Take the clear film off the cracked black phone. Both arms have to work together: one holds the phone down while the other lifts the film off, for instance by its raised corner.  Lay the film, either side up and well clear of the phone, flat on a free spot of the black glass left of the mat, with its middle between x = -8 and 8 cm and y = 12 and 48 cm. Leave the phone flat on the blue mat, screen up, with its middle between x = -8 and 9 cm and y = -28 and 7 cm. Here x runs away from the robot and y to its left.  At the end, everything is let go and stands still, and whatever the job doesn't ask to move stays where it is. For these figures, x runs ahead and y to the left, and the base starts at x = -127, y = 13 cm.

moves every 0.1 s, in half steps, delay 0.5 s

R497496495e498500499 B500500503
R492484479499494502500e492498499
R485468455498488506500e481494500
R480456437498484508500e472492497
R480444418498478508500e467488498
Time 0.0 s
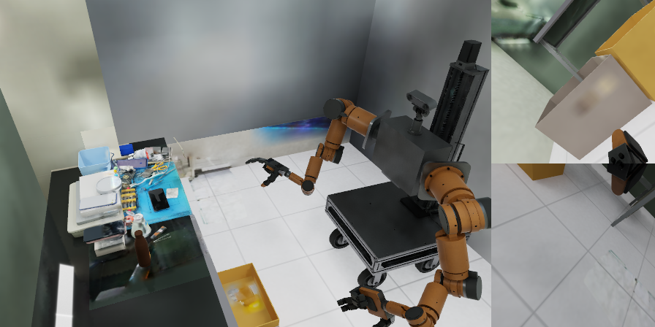C535 R519857721440573467544496410150e621825753 L614879483423536447445506583151e709828498 E500517

R488436401499474508500e461486498
R496434389501470509500e455482496
R506438382504468508500e453480495
R520446378508464507500e453476495
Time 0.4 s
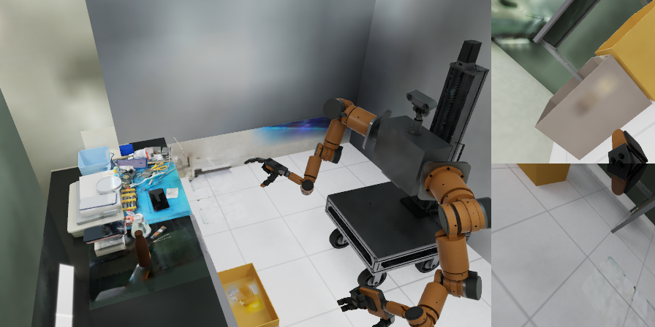C535 R517853714440571463550497413150e618824753 L614879483423536447445506583151e709828498 E500517

R535460379511462506500e452474499
R549478388515462505500e453472497
R561496396520460502500e454472500
R566518412523462499500e455472502
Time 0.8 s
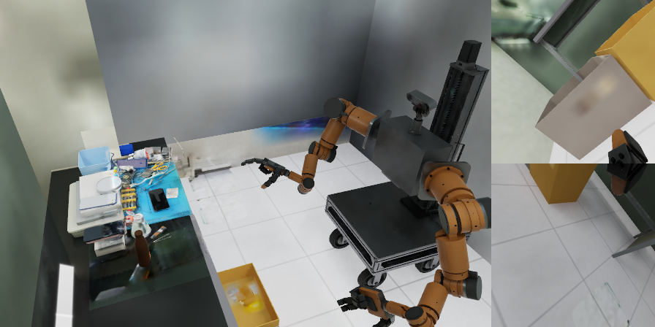C535 R515839691445568451567500426150e609820752 L614879483423536447445506583151e709828498 E500517

R570540432528464498500e460470502
R572558454532468498500e461472502
R567572475535472497500e465472503
R560582496535474495500e468474507
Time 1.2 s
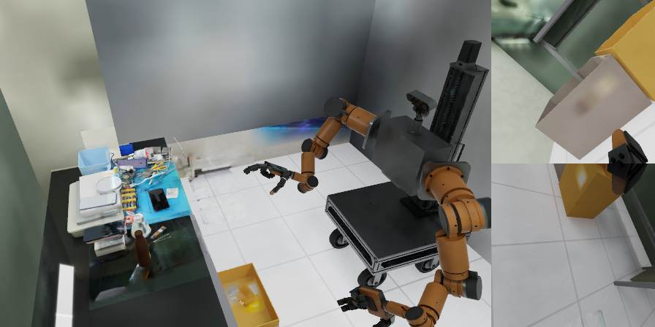C535 R524832665459572444586509449150e599815752 L614879483423536447445506583151e709828498 E500517

R554586515535478495500e472476508
R545586529533482496500e475478507
R538580539531486495500e479482508
R528570543529490495500e482484509
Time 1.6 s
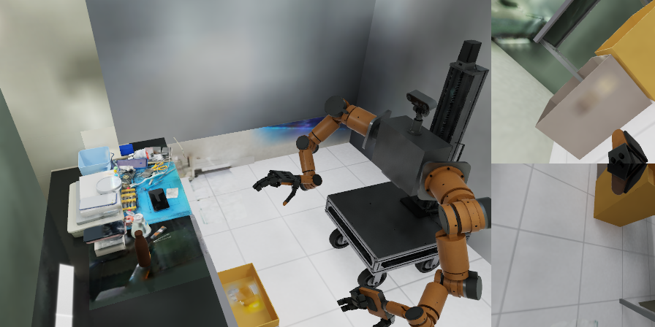C535 R540843652475585453596516476150e590809752 L614879483423536447445506583151e709828498 E500517

R519556540523492495500e485486508
R513540532516494497500e490490505
R507522519509496499500e495496503
R502508507e498500499
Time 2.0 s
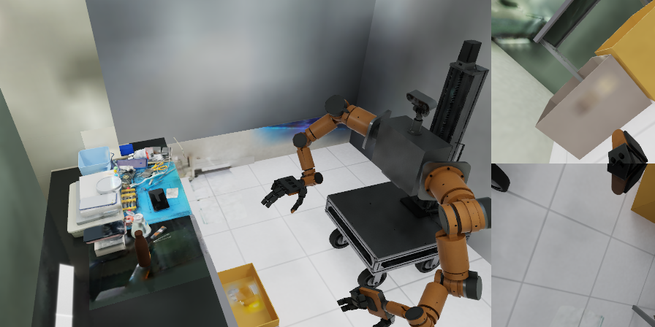C535 R551862656484595474599515496150e584804754 L614879483424536447445506583151e709828498 E500517

hold
hold
hold
hold
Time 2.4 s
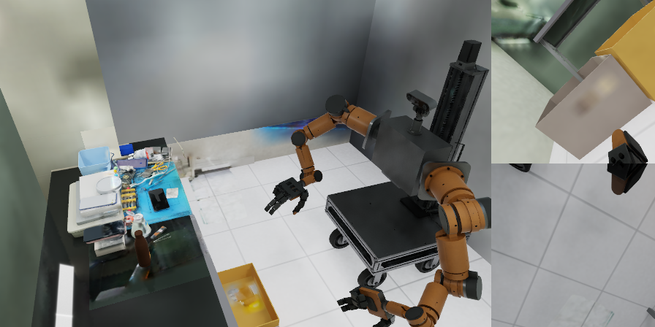C535 R555873663488599489599512504150e581801755 L614879483424536447445506583151e709828498 E500517

R501502498498502499500e503502499
R502504494497502495500e503504497
R503508490495502490500e501500498
R503510484492504485500e501502496
R507512479492504480500e502502494
R508512475488506477500e504504493
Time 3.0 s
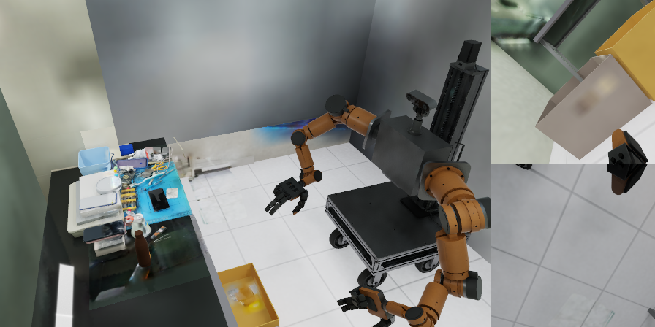C535 R555873664488599489599512504150e581801755 L614879483423536447445506583151e709828498 E500517

R508512469486508472500e505506491
R512512464481510467500e505504491
R513510460478512464500e506506489
R515508454477512461500e506506489
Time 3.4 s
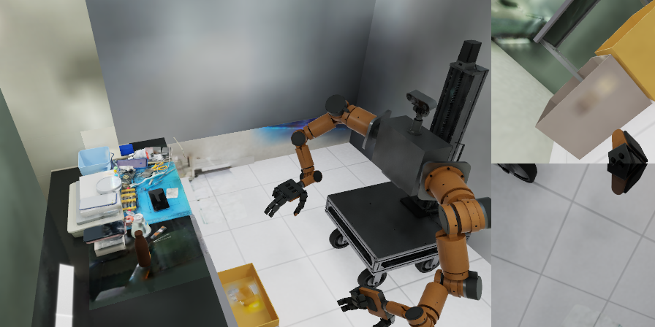C535 R556875661498599485600502502150e581801755 L614879483423536447445506583151e709828498 E500517

R516504451474514456500e506506489
R517498447472518451500e506506489
R516490444469520448500e506506487
R515484442465522445500e506506487
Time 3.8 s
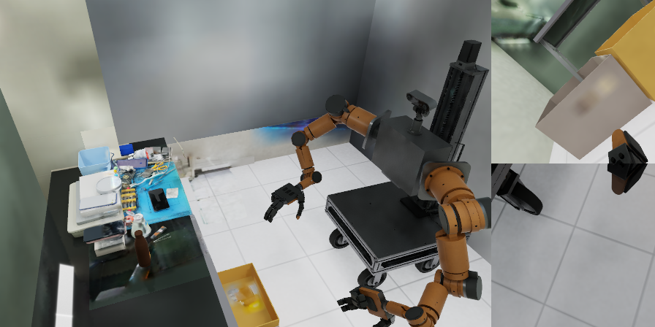C535 R559878654520594472598478497150e582801753 L614879483423536447445506583151e709828498 E500517

R511476439463524444500e508506488
R510466438461526439500e508508488
R503458438458528436500e508506488
R494452439458532434500e509508486
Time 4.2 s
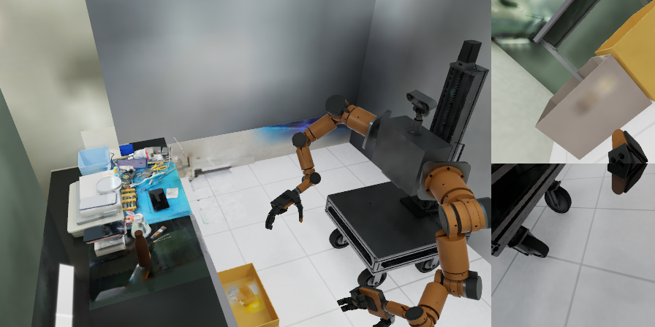C535 R563878642547572449582443494150e583802751 L614879483423536447445506583151e709828498 E500517

R487446443455534431500e511508487
R481442450454534428500e510508489
R472442457454536426500e510508489
R464440463452540421500e511508487
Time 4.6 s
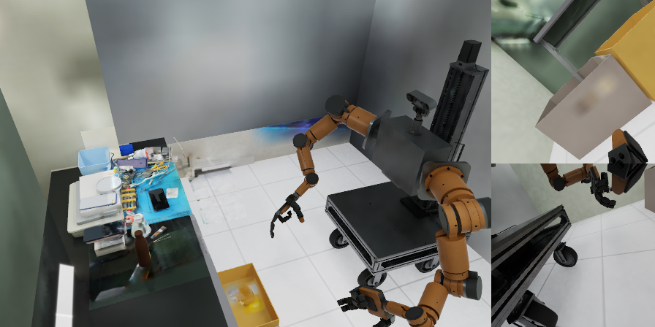C535 R565872628558526423546411505150e585803748 L614879483423536447445506583151e709828498 E500517

R457444469452538420500e511508487
R450450478452538420500e513510487
R448458485453540418500e513510487
R448466492454538416500e513510487
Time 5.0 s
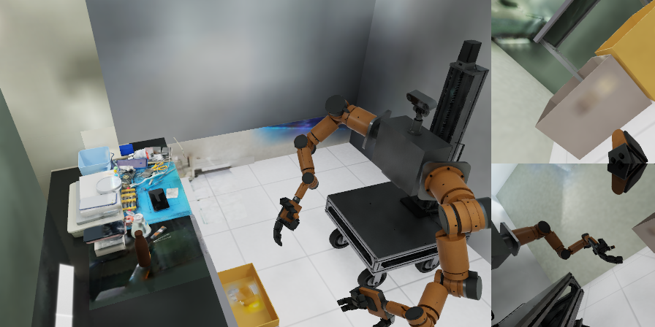C535 R562859616533468411497406533150e587805746 L614879483423536447445506583151e709828498 E500517

R449474496452536415500e513510487
R451482501452536413500e514510488
R457490503452534413500e514510488
R461494504452532415500e514508488
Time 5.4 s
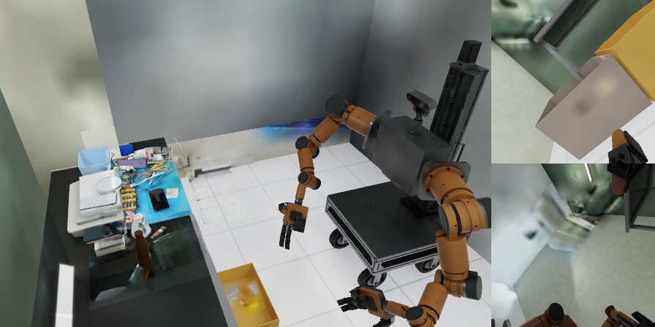C535 R552846610473433431462441571150e589807743 L614879483423536447445506583151e709828498 E500517

R467496504451528417500e514508490
R473502504452526415500e514508490
R478502503452524421500e516510488
R482500505452522426500e516510490
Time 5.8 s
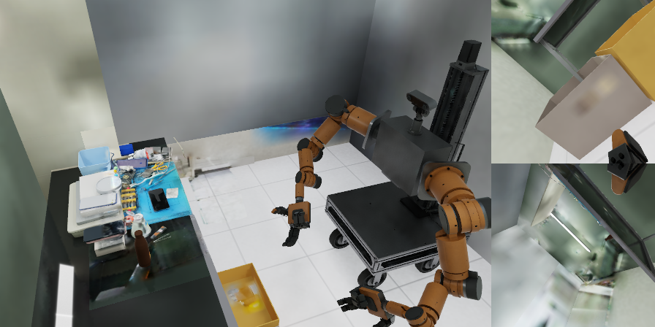C535 R541841609416454470466502594150e592809740 L614879483423536447445506583151e709828498 E500517

R484498503451520425500e516510490
R484498503451518430500e514508490
R486496504453516432500e513508492
R486492506455516439500e513508492
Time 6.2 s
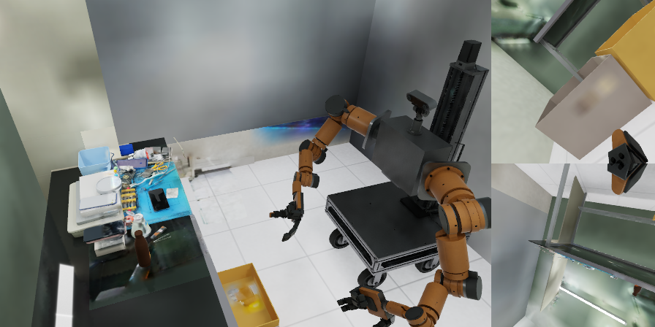C535 R534839610401513498505549587150e594810738 L614879483423536447445506583151e709828498 E500517

R485490508455516444500e513508492
R487490508456514448500e513508492
R486492512460512454500e513506494
R483492513463512459500e511506493
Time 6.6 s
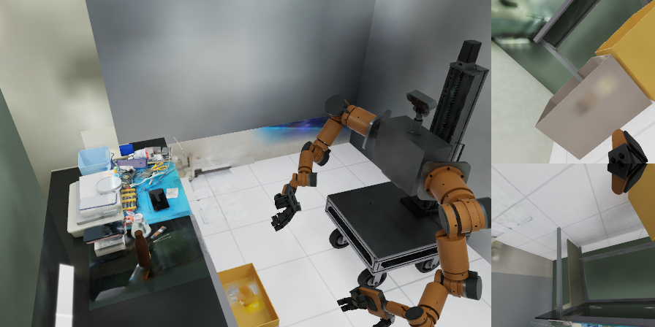C535 R530838611424565495550563560150e597812736 L614879483423536447445506583151e709828498 E500517

R483492513464512463500e511506493
R487494515468510469500e510504495
R487496515474508475500e508504496
R489500513478506478500e508504496
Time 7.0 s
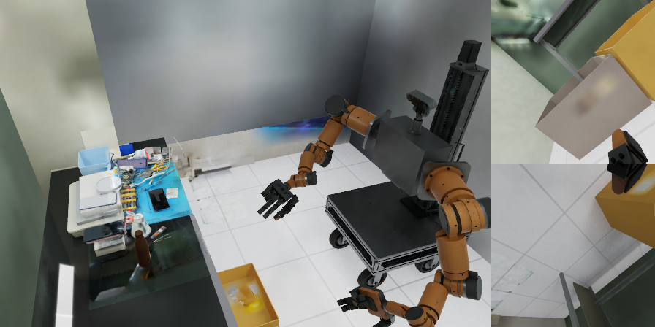C535 R526835613456586475580550532150e600814734 L614879483423536447445506583151e709828498 E500517

R493500510482506484500e506502496
R494502506489504490500e503502497
R497504503494502494500e503502499
R499504502e502502501
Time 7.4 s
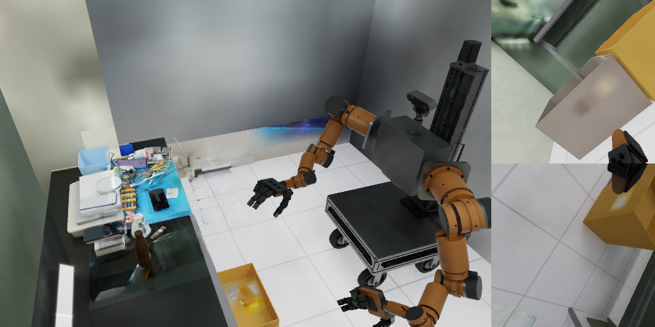C535 R522832616476585454593533513150e602815733 L614879483423536447445506583151e709828498 E500517

R503504499
R503506499
R503506499
R503504499
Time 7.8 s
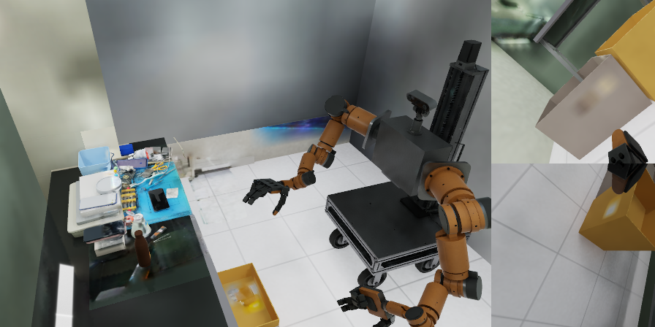C535 R520831618483581444597524506150e603815733 L614879483423536447445506583151e709828498 E500517

hold
hold
hold
R501500503501500498483 L498492508503498499465
R503498505503500499483 L497484516505496497465
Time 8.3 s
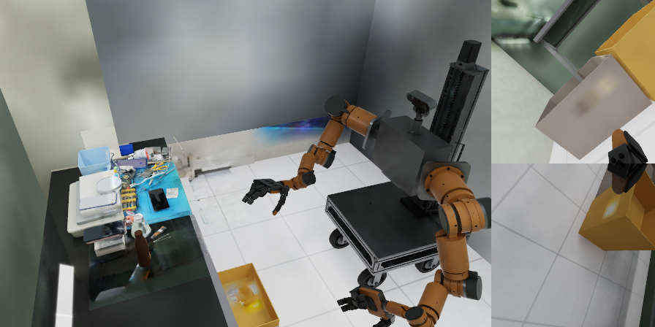C535 R520831618483581444597524505150e603815733 L614879483423536447445506583151e709828498 E500517

R504498506 L496480518505496497500
R504498506 L496480520505496497500
R503498505503502499500 L494480519505496497500e504500499
R505498504 L494480517503496497500e506500496
R505496504e492498512 L496480518503496497500
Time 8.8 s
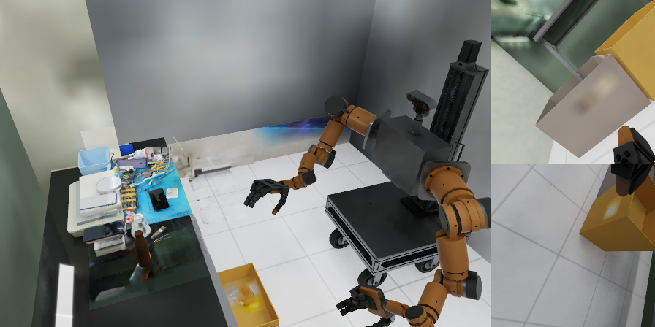C535 R521831618484582444597523506133e603815733 L614878484425538446444506583117e709828499 E500517

R503498503e488496511 L496486513
R506496506504502499484 L496486511503498499500
R509494511505504497484 L497482516505496497500
R511492512503502497500 L496480520504496499500
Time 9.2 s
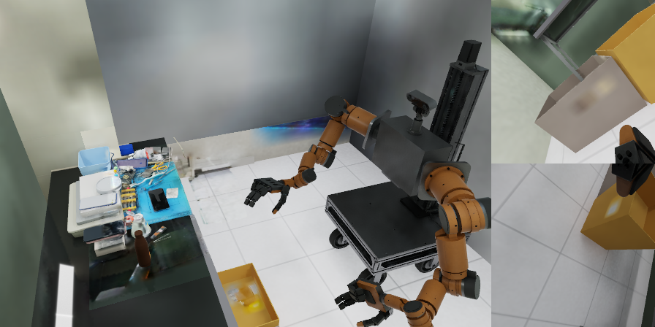C535 R521831620483582446597523505134e604816735 L613873488428542445441504581117e708829500 E500517

R511492512 L496480520505496497500e503500499
R511492512503502499500 L494480517505496497500e500500494
R511494512505504497500 L496482518505498497500
R511492512e494500517 L496482520505496497500
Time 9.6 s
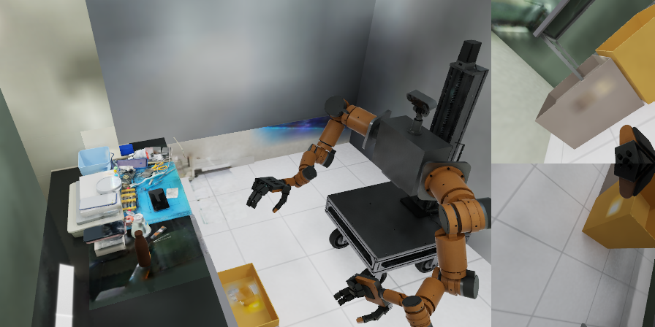C535 R523830621483584448597522504118e604817737 L613870491430545444439503579117e707829501 E500517

R506492508501502498500e486496517 L496486511
R508494509504502499484 L496486511503498499500
R515490513505502497484 L497482516505496497500
R516488516505504497500 L494480517505496497500
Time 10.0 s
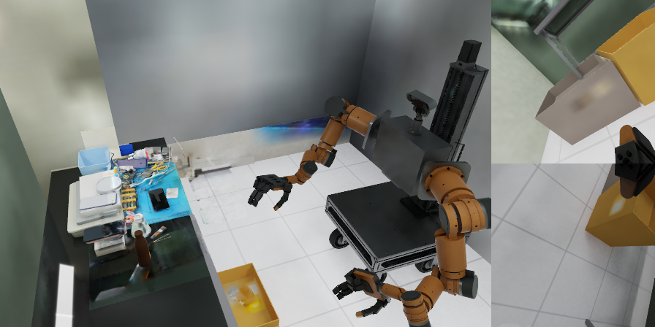C535 R525829623483585451598521503118e606819740 L612866495433549444436501577117e707829502 E500517

R516486516505504497500 L494480519505496497500e496500499
R516486516505502497500 L494480519505496497500e499500497
R514486515503502499500e492498518 L496482518503496497500
R513488517504504499500e491498516 L496480518505496497500
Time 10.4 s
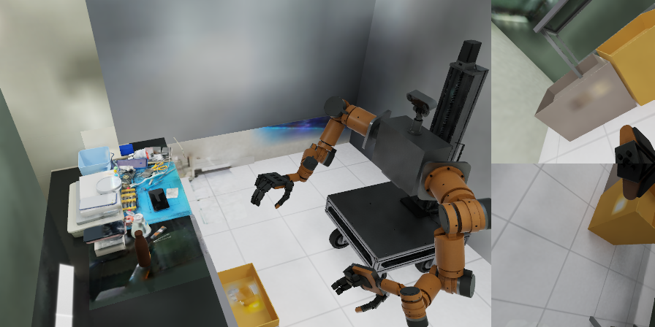C535 R527828625483587453598519501101e606819743 L611862499435551444434500575117e705829504 E500517

R511492510 L496486511
R513490511503502497483 L496486511503498499500
R515486518507504498483 L496482518503496497500
R516482516505502497500 L494480519505494497500
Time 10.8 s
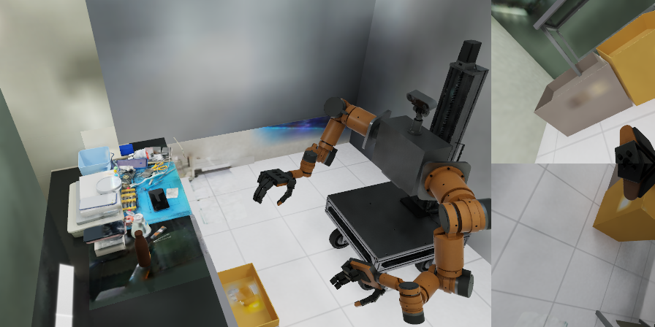C535 R530825629484589458598518499101e607820746 L610858503439555443431499573117e703829505 E500517

R518484516505502497500 L494480519505496497500
R517484518504504499500 L496480518504496499500e494498498
R518484516505504497500 L496480518504496499500e496500499
R518484516505502497500 L496482518503496497500
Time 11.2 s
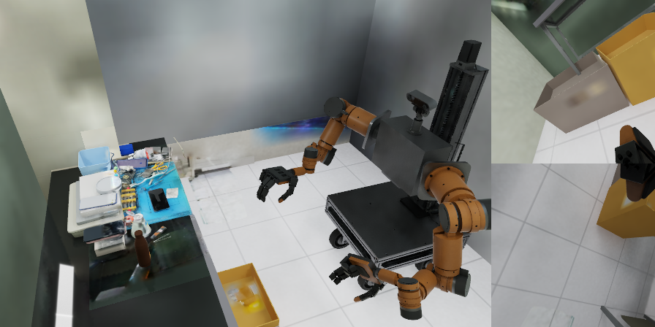C535 R532824632483591462599517497084e607820748 L610854506442558444430498571117e701829506 E500517

R511486510 L496486513
R511488512503502499484 L496486513503498499500
R515486518507504498484 L497482516505496497500
R518482514505504497500 L496480518505496497500
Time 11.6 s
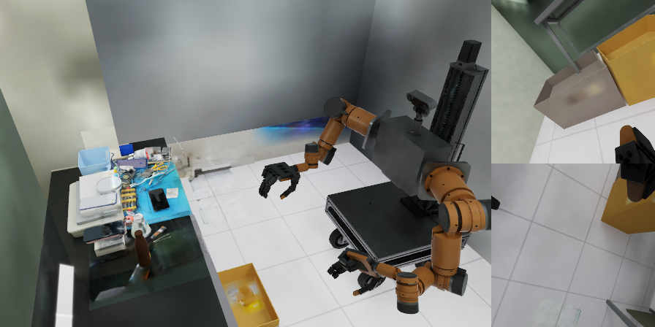C535 R536821637484593467599515494084e607820750 L609850510445562444427497568117e699828508 E500517

R518480514504502499500 L494480519505496497500
R518482516504502499500 L494480519505496497500
R516482516505504497500 L496480518505496497500e490498499
R518482514505502497500 L496480518505496497500e488496498
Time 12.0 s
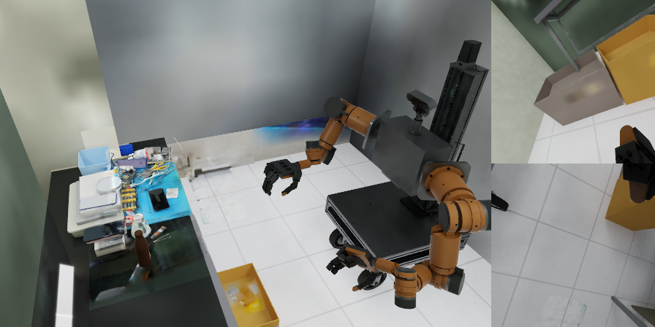C535 R538819640485595471599513492068e607820750 L608846513448564444425497566117e696828510 E500517

R512486508 L496488511
R511484510502502501484e503482505 L496484513503498499500e498480512
R514482515504504499484 L496480518505496497500
R515478513506502500500 L498476520506496496500
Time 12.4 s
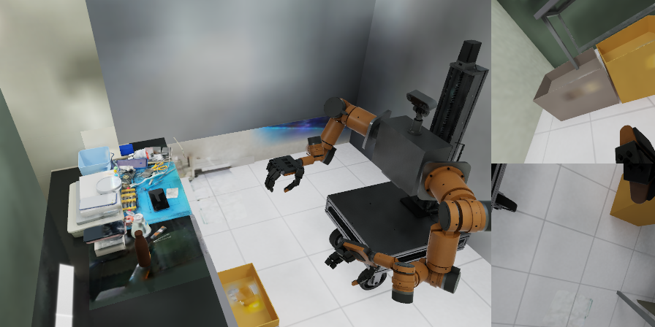C535 R541816644485596476599512489068e607820750 L607842518452568445422496563117e693827512 E500517

R515480513504502499500 L496478518505496497500
R515482513503502499500e514472509 L494478517504494499500e512468516
R515478513504502499500 L498476520506496496500
R515478513504502499500 L498478520505496497500
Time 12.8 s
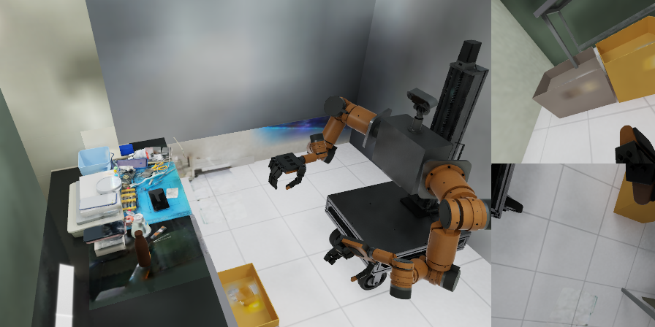C535 R544813647486597479599511487051e608818750 L606839521454570446421495561117e693824514 E500517

R510486508 L496486511e507482504
R508484507503500499483 L500482513503498497500
R510484507503500499483 L497482516504496495500
R512478508 L496476520505496497500
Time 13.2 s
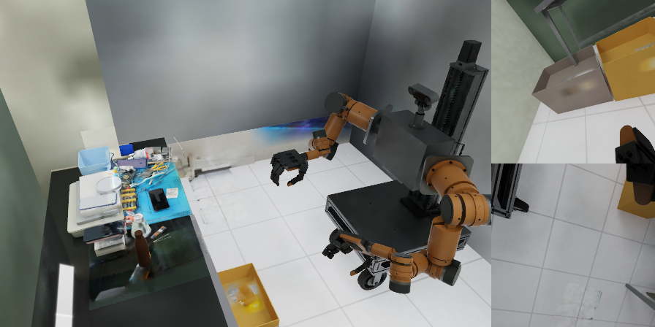C535 R547810650487598483598511485051e610813751 L606834525458574447419495558117e694819517 E500517

R510482508502500501500e509470511 L496478520504496499500e515470505
R510480509 L498476518506496496500e511472497
R510480509503500499500 L498478518503496497500
R510484508 L496480520503496499500e510472508
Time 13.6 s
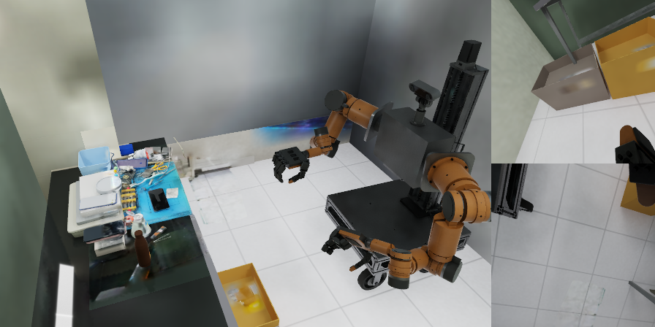C535 R549808652488598486598510484034e611809751 L605831528461576449417495556117e694814519 E500517

R509484505502500501500 L499482515
R507486504 L498484512503498497500
R506482502 L497482516505494497500
R506480502 L496478518505494497500e509478497
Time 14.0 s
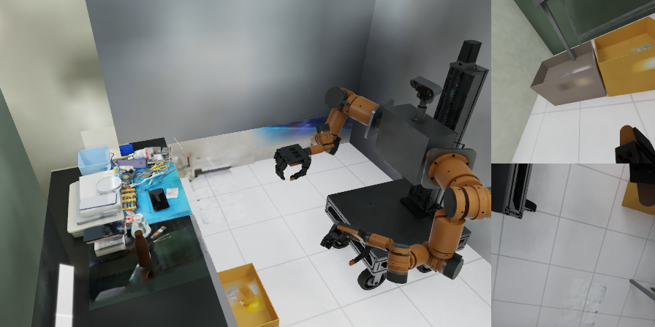C535 R551805654488598487598510483034e613805752 L604826532464579450415495553117e695810520 E500517

R505480504 L498478520506496496500e504480487
R505480504 L496478518503498497500
R508482502 L494478517503496499500
R507480504 L496476520505496497500
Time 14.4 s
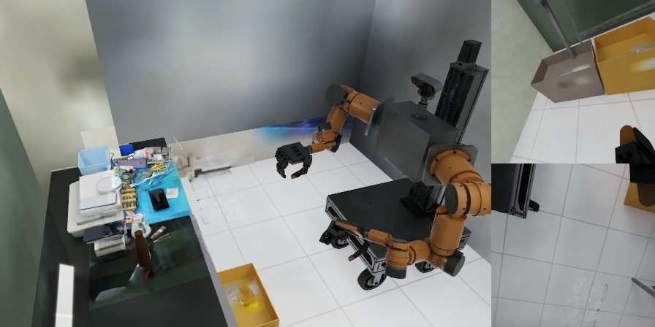C535 R553803655488599488598510483034e614801753 L603823535467581452414495550117e696805521 E500517

R503486503 L498484512e502490486
R504486501 L498486512503496499500e511486487
R506480502 L499482516505494497500
R505476504 L498476520505496497500
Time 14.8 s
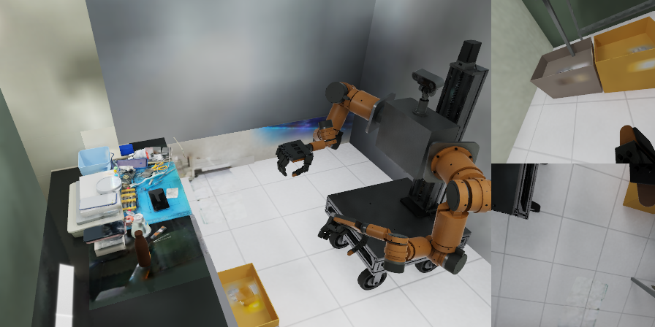C535 R554799656488599488598510483034e615797754 L603818539471584453412496547117e697801521 E500517

R506478502 L496480518503496497500
R508476502 L498476518506496496500
R506478502 L494478517504496499500
R505476504 L496476520505496497500
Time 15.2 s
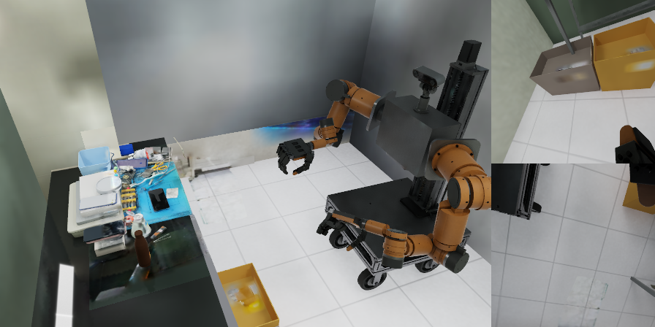C535 R555797656488599488598510483034e617793755 L602815543474586456410496544117e697798521 E500517

R504484501e497482503 L498486512
R504482501 L500484513503498499500
R504478501 L496482518503496497500e500490473
R506474502 L496478520506496496500e502482473
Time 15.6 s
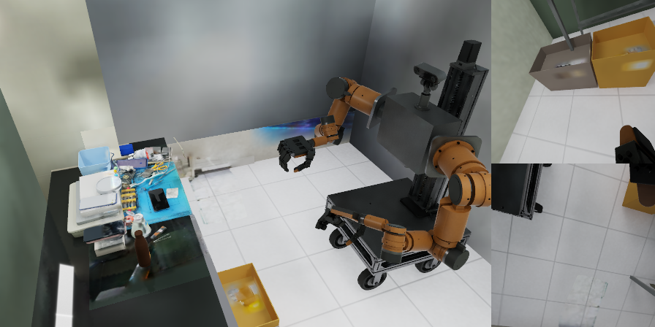C535 R556793657488599488598510483034e617790756 L601810547478588459409496541117e697794522 E500517

R506476502 L497480516503496499500
R505474504 L498476518505494497500
R505474504e510496495 L496478520505496497500e492490466
R506476502 L496480518503496497500
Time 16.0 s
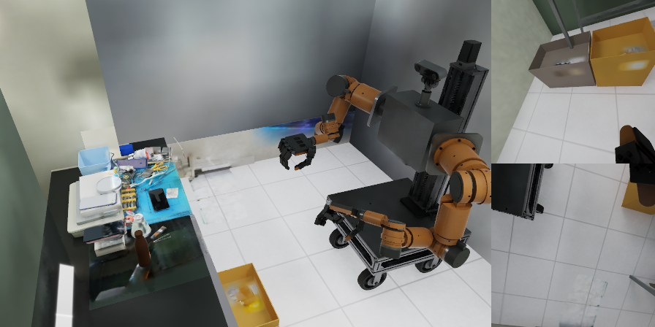C535 R557790657488599488598510483034e617786756 L600807550481590461408497538117e697790522 E500517

R504482501 L499486510
R505488504e477474507 L496486511502498501500e505482523
R505478504e529484495 L497482516504496499500e504482539
R501468503503498505500 L499474523508494496500
